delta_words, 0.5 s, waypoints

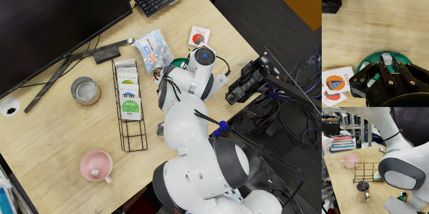R 150 1142 340, 0 100 0, -74 0 -68, 25. Camera 1170, 1 98 21, 100 -1 0

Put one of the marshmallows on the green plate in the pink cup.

R left 10 up 82 near 8 tipaway 0 close 1
